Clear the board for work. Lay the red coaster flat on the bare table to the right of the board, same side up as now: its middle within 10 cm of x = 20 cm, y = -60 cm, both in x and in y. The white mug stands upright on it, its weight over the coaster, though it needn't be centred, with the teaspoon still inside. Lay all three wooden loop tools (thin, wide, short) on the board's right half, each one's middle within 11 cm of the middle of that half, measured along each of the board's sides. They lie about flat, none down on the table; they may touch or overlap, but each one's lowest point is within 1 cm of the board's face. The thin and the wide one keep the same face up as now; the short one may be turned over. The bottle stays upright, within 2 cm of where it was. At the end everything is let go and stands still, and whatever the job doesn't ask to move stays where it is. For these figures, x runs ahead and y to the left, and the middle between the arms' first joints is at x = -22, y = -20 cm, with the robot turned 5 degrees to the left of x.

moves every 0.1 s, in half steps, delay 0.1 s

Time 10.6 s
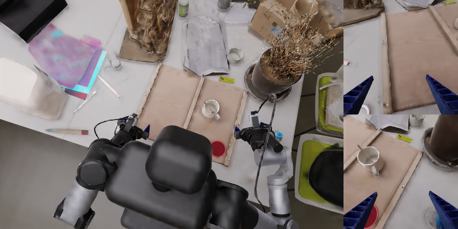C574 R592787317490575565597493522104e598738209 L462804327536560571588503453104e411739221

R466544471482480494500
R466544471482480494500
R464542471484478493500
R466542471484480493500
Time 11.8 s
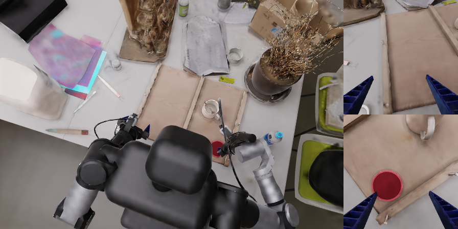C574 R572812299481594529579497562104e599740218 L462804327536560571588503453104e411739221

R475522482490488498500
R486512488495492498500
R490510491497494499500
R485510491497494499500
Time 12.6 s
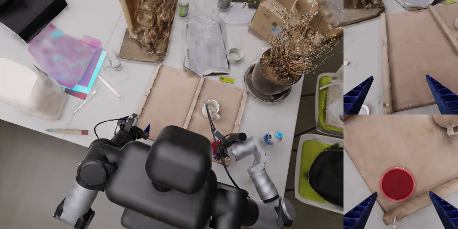C574 R566818295481596521572499569104e598742221 L462804327536560571588503453104e411739221

R489508489496498500500
R491506493496496500500
R495504498
hold
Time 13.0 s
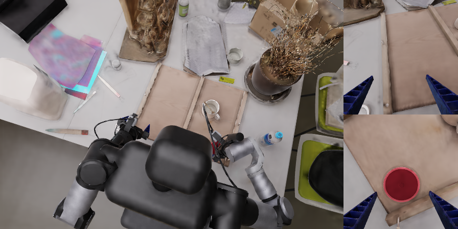C574 R564819293481597518571501571104e597743222 L462804327536560571588503453104e411739221

hold
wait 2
R496526500
R494552500
R496546495
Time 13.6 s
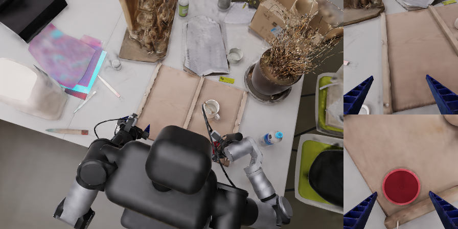C574 R564822294481597518570500571104e596744222 L462804327536560571588503453104e411739221

R500528494
R499516498
R498512496
R499508498500500500470
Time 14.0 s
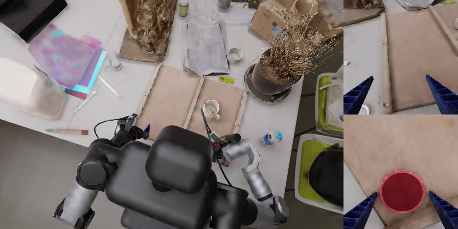C574 R564828293481597518570500571104e594746222 L462804327536560571588503453104e411739221

R499504498500500500470
R499502498500500500483
R501500497500500500483
R499500498500500500483
R502482499
R504462500
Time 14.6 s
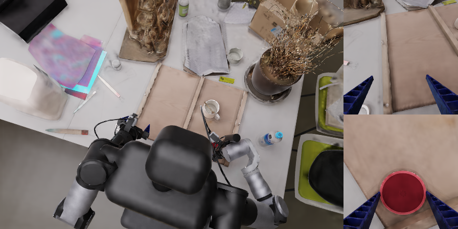C574 R563828293481597518570501571091e595746222 L462804327536560571588503453104e411739221

R521442515
R536428529
R527452523
R511484511
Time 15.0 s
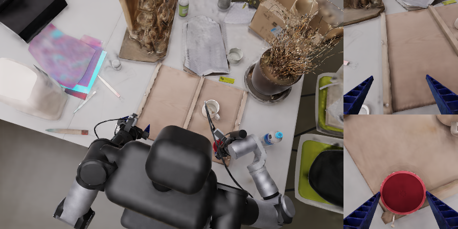C574 R568816296481597518570500571091e598742224 L462804327536560571588503453104e411739221

hold
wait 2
R518488518500510500490
R535476537500520500490
R542478554502524499490
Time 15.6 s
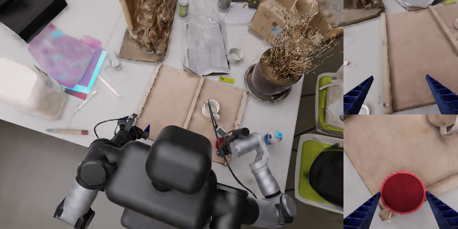C574 R572814299483597519575501566091e599742227 L462804327536560571588503453104e411739221

R541488557502522499490
R540494555500522500490
R541496557500524500490
R543498556501524502490
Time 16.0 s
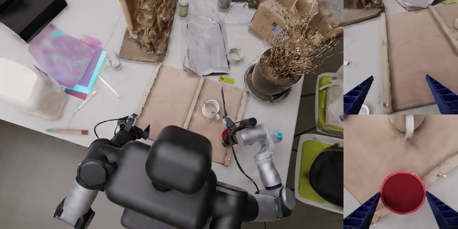C574 R579812309486597521584501554091e599742233 L462804327536560571588503453104e411739221

R546498553500522500490
R548498547502522499490
R551498544502522499490
R555500540500524500490
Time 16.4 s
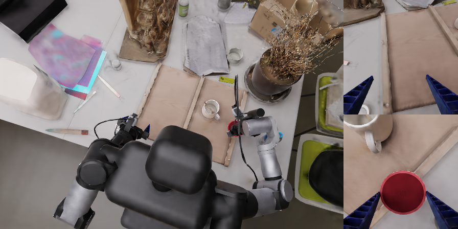C574 R589812319489597524592501540091e598742241 L462804327536560571588503453104e411739221

R557498539500524500490
R561498531500524500490
R562498529500522500490
R563500526502522499490
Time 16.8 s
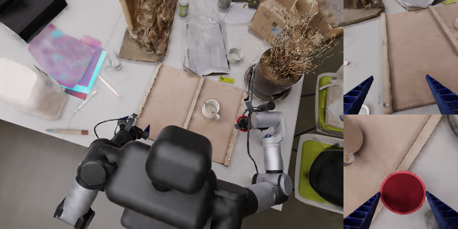C574 R601812326493597525597501524091e598740248 L462804327536560571588503453104e411739221

R562502524502524499490
R560512520500524500490
R559520521501522502490
R545536516501522502490
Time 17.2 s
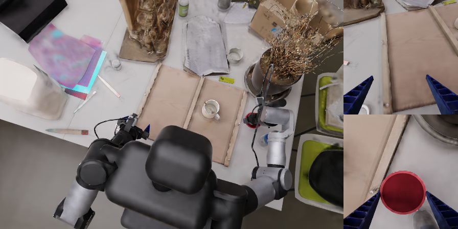C574 R615815331498596526600501506091e597738254 L462804327536560571588503453104e411739221

R535550511500524500490
R518556506500514500490
R504554500
R499542498
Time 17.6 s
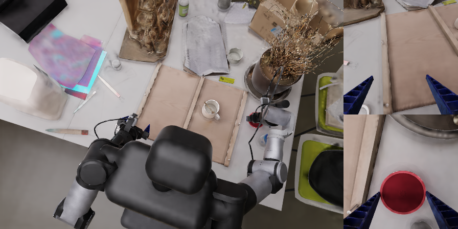C574 R620826332501596527600501496091e594739260 L462804327536560571588503453104e411739221

R500528500
R501512502500502500514
R498504501498502501513
R499500503500500500510
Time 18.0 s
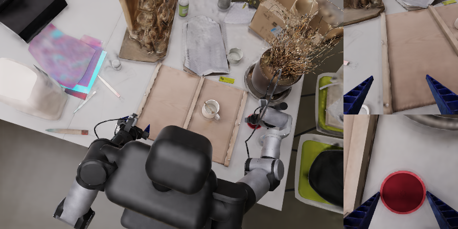C574 R620829332501596526600501495097e592740261 L462804327536560571588503453104e411739221

hold
hold
hold
hold
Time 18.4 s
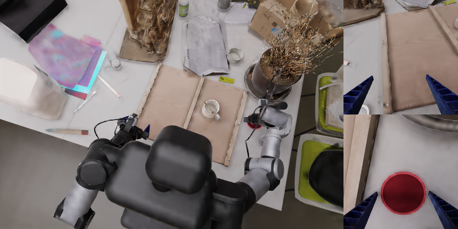C574 R620829333501596527600501495102e592739261 L462804327536560571588503453104e411739221

R500480500
R500458500
R501428502
R501410502
R502442504
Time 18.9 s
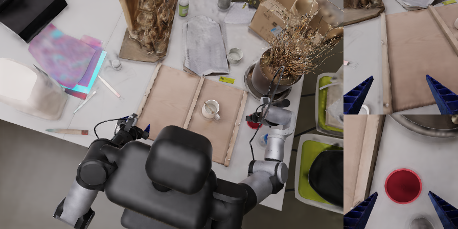C574 R620819332501597526600501495102e595738258 L462804327536560571588503453104e411739221

R500482504
hold
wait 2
R474472504498496501500
R448442511497490499500
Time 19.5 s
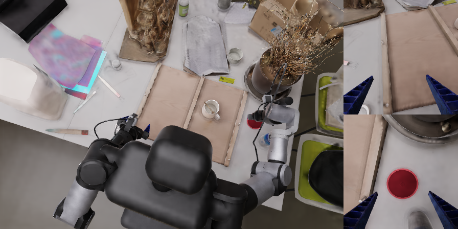C574 R619813332500597526600501495102e597736257 L462804327536560571588503453104e411739221

R445444518499488498500
R447458520500490500500
R444472517500490500500
R438478517499490498500
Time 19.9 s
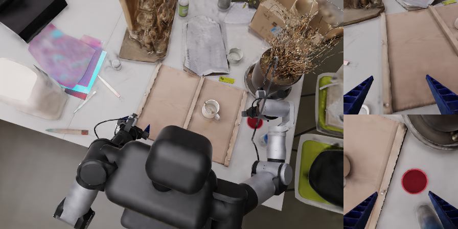C574 R607803335499597524600501503102e596736258 L462804327536560571588503453104e411739221

R438484517497490499500
R437488520500490500500
R438494517500490500500
R437496515497490499500
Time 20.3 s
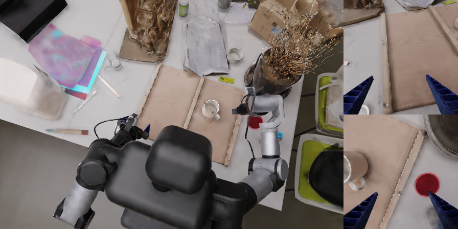C574 R593801338497597523600501509102e594737262 L462804327536560571588503453104e411739221

R438496517499490498500e490492524
R436496518500490500500e492490523
R441498516499490498500
R436498518498490501500
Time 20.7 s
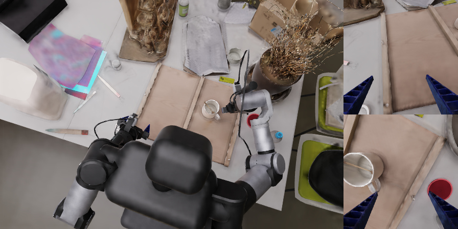C574 R582801340496598521599500515102e591737266 L462804327536560571588503453104e411739221

R435498516498492501500
R440498516499492498500
R465498510499494498500
R469496509500494500500e498484516
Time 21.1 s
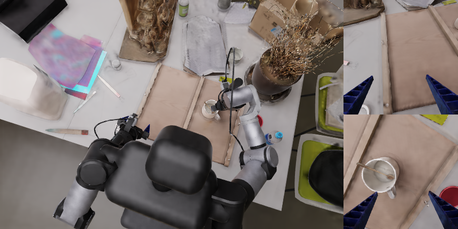C574 R569801344495598520598501521102e586737271 L462804327536560571588503453104e411739221

R464498508e497484519
R464498513499494498500
R477498507
R483498507
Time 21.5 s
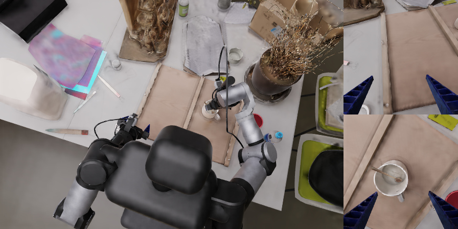C574 R563801345494598519597501523102e585735274 L462804327536560571588503453104e411739221

R483498505
R481498506500496500500
R485498506e502486510
R487498505e504484509
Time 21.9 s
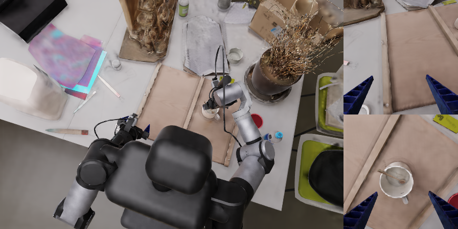C574 R559801346494598518597502525102e583735276 L462804327536560571588503453104e411739221

R493498505
R489500505
R487498505
R491498504
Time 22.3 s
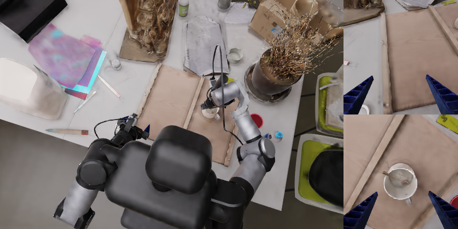C574 R557801346494598518597501525102e583734277 L462804327536560571588503453104e411739221

R497498503
Re504490505
Re504490505
R503498503
